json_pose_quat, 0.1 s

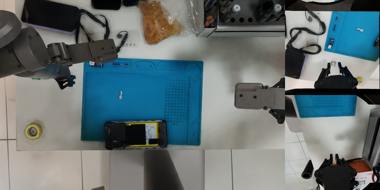R 290 -215 108, 1 5 -100, 100 -5 1, 10. L 364 245 49, 1 0 -100, -96 -27 -1, 26. Camera 306 60 618, -1 1 -100, -1 -100 -1
{"right": {"position": [0.290, -0.215, 0.108], "rotation": [0.017, -0.724, -0.690, -0.021], "gripper": 0.010}, "left": {"position": [0.364, 0.245, 0.049], "rotation": [0.004, -0.795, 0.606, -0.001], "gripper": 0.026}}

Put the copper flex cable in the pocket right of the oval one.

{"right": {"rotation": [0.017, -0.723, -0.690, -0.022]}, "left": {"position": [0.361, 0.257, 0.046], "rotation": [0.004, -0.806, 0.592, -0.001], "gripper": 0.027}}
